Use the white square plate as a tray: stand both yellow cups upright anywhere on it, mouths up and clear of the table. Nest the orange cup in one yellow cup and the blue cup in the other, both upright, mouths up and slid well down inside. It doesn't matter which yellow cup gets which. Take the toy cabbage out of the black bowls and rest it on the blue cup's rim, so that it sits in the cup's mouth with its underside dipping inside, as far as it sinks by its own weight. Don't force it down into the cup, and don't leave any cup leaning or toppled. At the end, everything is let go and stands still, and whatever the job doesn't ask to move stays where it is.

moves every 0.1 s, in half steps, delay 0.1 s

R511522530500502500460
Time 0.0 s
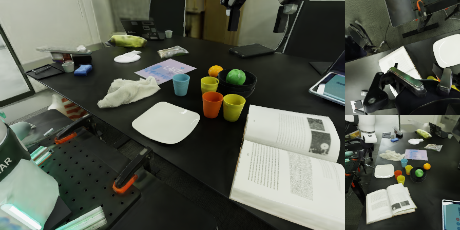C537 R535528335494597479443514581089e445417292

R522546559500504497460
R532574597502512496460
R535598623503520495460
R538610636502524493470
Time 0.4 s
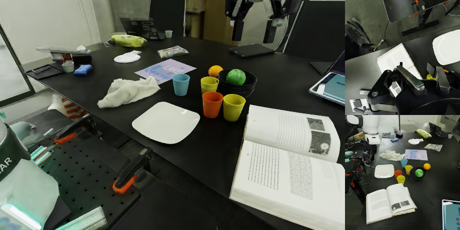C537 R537533342495598479445515582061e449418296

R541614639502526493480
R542612638502526493490
R542610638504528492500
R544608637504528492500
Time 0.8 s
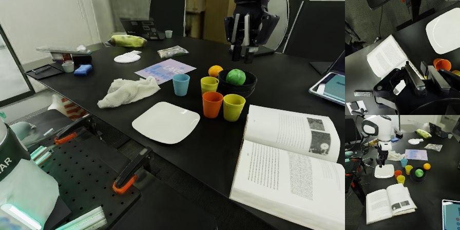C537 R541547358497598480453516587036e460424308

R542608638504528492500
R542608638504528492500
R542610638504528492500
R541610637504526492500
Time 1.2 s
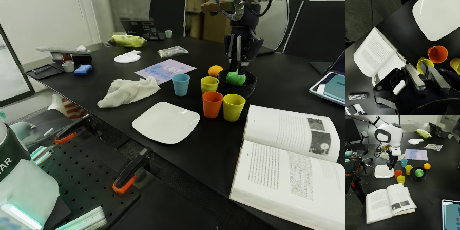C537 R547565379499598482467517593036e471437323

R541610634504526492500
R536604618505524493500
R532596603505522493500
R524582574503516495500
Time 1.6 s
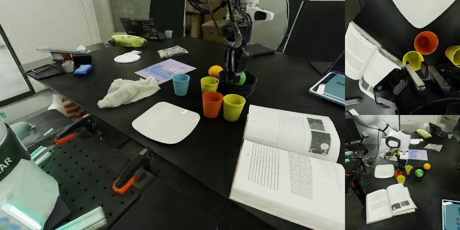C537 R551580396501599483478516596036e478451335

R516570549502512496500
R511544530503508497500
R507522518502506499500
R504506512503506500500
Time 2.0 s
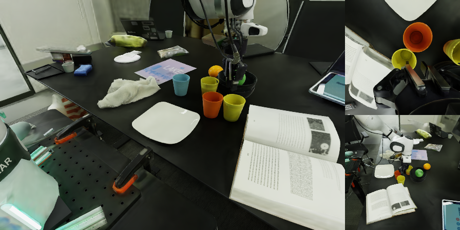C537 R553590403502599484482516597036e481461341

R502500509
R499500506
hold
hold
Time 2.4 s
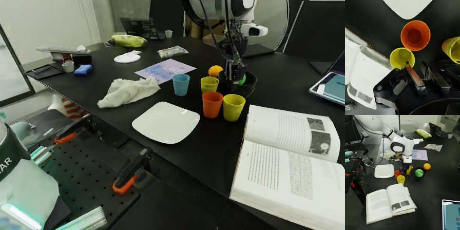C537 R553590404502599485483515597036e481462341

hold
hold
hold
hold
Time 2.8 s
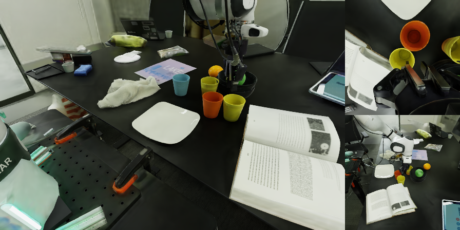C537 R553590404502599485484515598036e481463341

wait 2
R505524506
R510550512
R511564507
R508568501
R507554499
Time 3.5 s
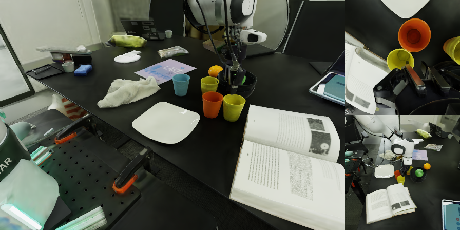C537 R553596405501599484484516598036e482466342

R506536501
R504516502503500497465
R504504502503500497465
R503498500503500497467
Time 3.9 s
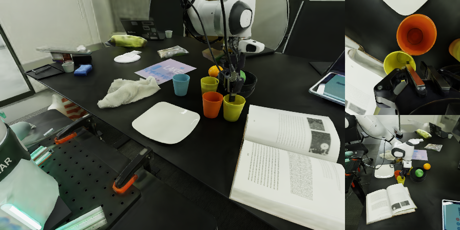C537 R553602404501599484484516597028e483471344

R500496500502500499477
R497496497502500499487
R493494495502500499495
R494468489
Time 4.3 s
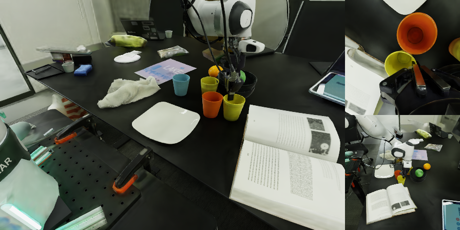C537 R554602404502599484485516598005e483470344

R496442485
R494402479
R487368474
R456348461
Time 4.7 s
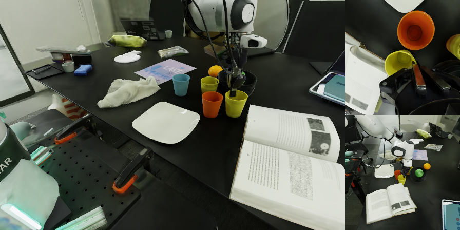C537 R556597405503599485485515598005e482467342

R425342452
R384370442
R352400435495496504496
R328442428
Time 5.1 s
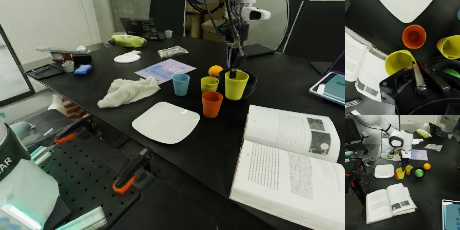C537 R550577404503599486485514598005e476452338

R319470425
R320494427
R326508428
R331518431
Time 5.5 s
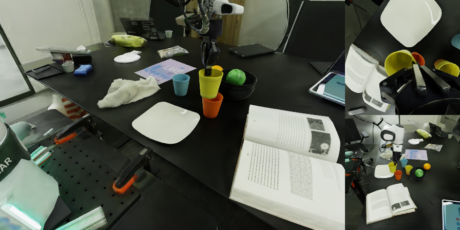C537 R526574398500599484485516598005e465440333

R333522434502496496496
R344534441503496495496
R354544446503496495496
R384556452503496495496
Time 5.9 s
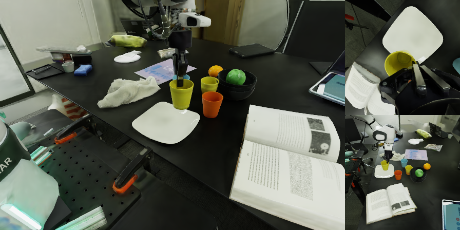C537 R502582391500599484486516598005e458434331

R410564459503496497496
R442558467503496497496
R466556474503496497496
R482536484503494497496
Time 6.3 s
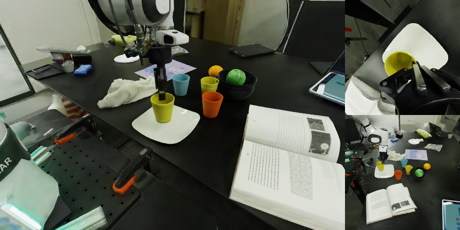C537 R489591386501599484486516598005e455434333

R490518490503494497496
R492504496503494497496
R493496498503494497496
R493494498502494496496
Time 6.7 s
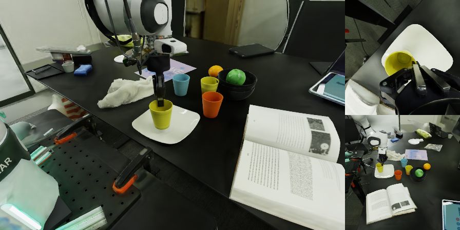C537 R488596385501599484486516598005e456437335

R493494498
R492494496
R492492496
R495492497
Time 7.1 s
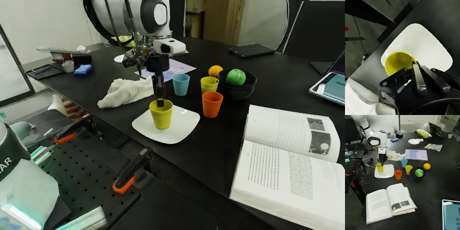C537 R488596385503599485484516598005e456436335

R497490497
R499490498
R499494498
hold
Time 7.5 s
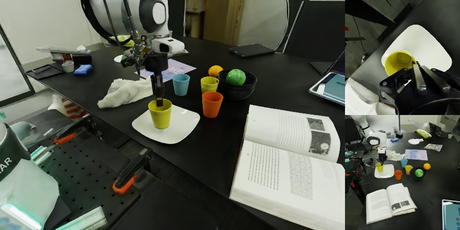C537 R487595385503599485484515598005e455436334

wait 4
R505516503
R511530507
R511538507
R511544507
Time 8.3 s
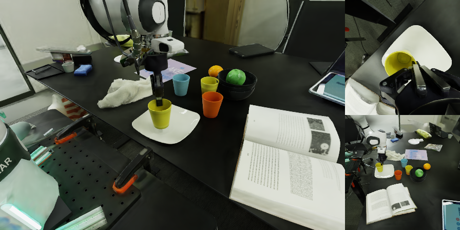C537 R487595384503599485484515598005e455436334

R511542507
R512536508
R513528510
R513520510
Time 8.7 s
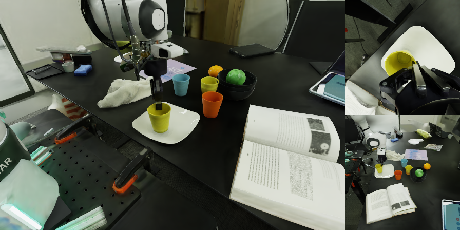C537 R486599384503599485484515597005e456437336

R513516510500502500532
R513514507500502500532
R510514502500500500530
R505510496500500500520
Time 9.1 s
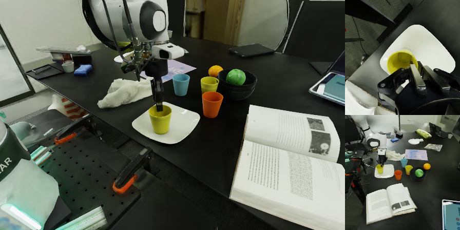C537 R487599384503599485484515598020e457438337

R500474497501498502511
R501438502504498502500
R535422528510494502500
R567412551512490506500
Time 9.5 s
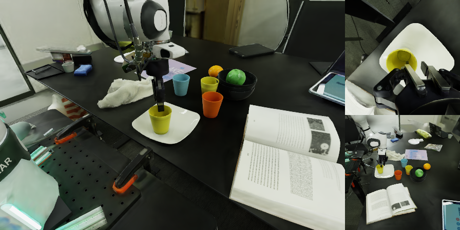C537 R488599385503599486485515598036e457438336

R597430566515488509500
R615454579516488510500
R619478586516486510500
R615496592514486511500
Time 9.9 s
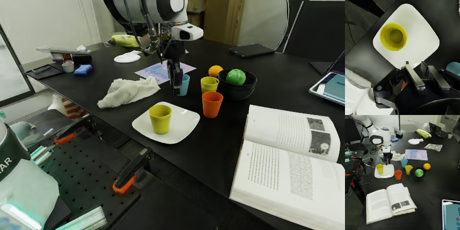C537 R504586396504600496480505598036e461436331

R613510599516486513500
R611516603516486513500
R613518604516486513500
R611516603516486513500
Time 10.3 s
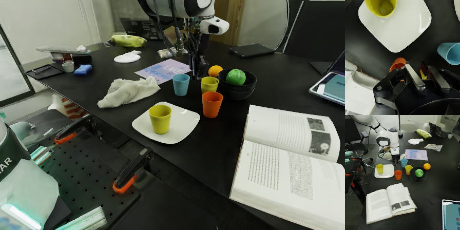C537 R523584408502600505475496597036e471443332

R598522596516486513500
R586526590514486514500
R558538569510490512500
R536546554507492512500
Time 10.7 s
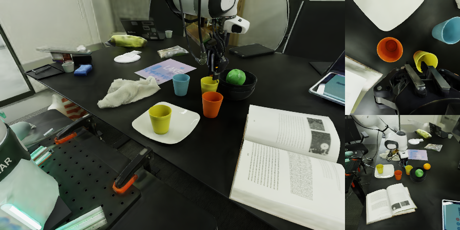C537 R539585419500599511470489595036e480453335

R512540537505494509500
R497528525505494509500
R489516519502494509500
R487506513502496509500
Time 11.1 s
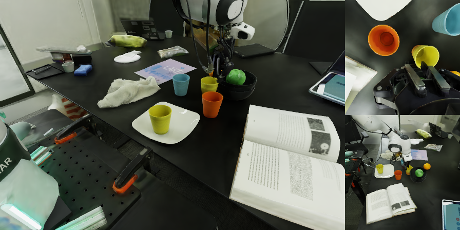C537 R544590424499599513469487594036e484460337

R488504510502496509500
R485504507502496509500
R488506504502496506500
R493506503
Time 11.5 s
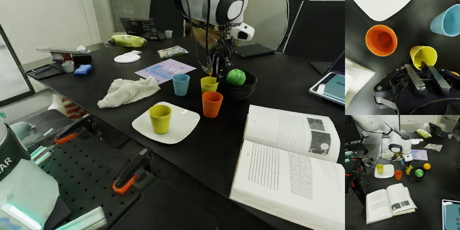C537 R543590425496599514468486594036e484461337

R497504500
hold
hold
hold
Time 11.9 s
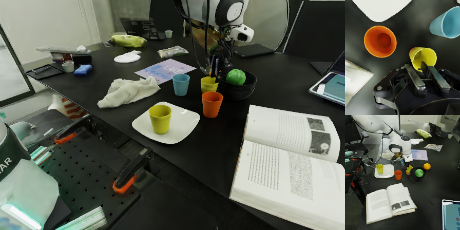C537 R542591425495599514468485593036e484462338

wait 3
R502524509
R505548519
R502562519
R502568519
R501554514
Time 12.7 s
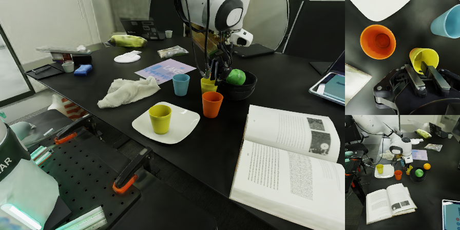C537 R542596426494599514468485593036e485465339

R504538515
R506520513501500494464
R506508511501500494464
R506504508501500494467
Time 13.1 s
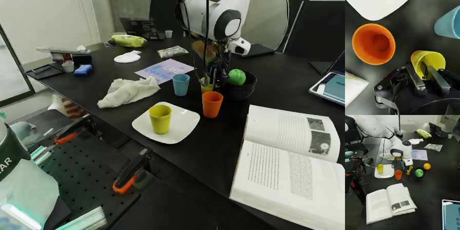C537 R541601426492599514468485594029e487470340

R504502505501500494477
R503502500501500494487
R500500497
R494474492501496494500
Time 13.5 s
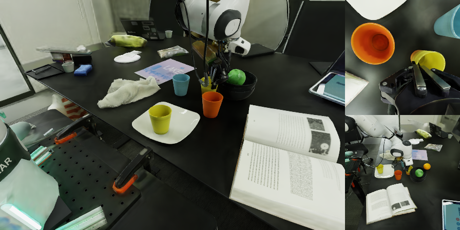C537 R541601427492599514468485593004e486469340

R490446488501492494500
R470416470501480494496
R450390448499468496496
R418394412497456497496
R394408382497450497496
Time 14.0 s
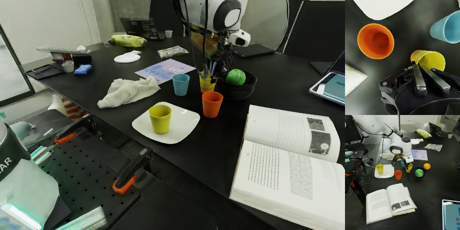C537 R539593426492599515458483589004e485463337

R378436359495446497496
R370458348496444495496
R372482351498444491496
R374500357500444490496
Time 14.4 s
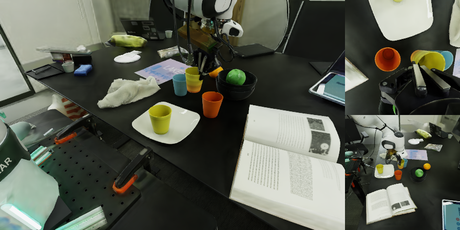C537 R523585412486598512437482575004e481448329

R395524377500448490496
R415542399501454492496
R446546428501468492496
R468546451502478493496
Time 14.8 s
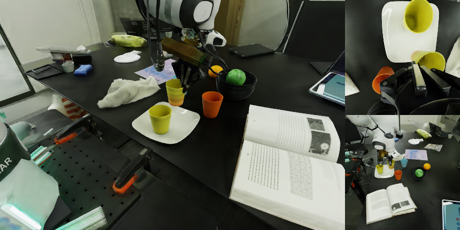C537 R507590397484598508420483557004e478441323

R487528472504486492496
R499516486504492492496
R507506492504496492496
R508500494502498493496
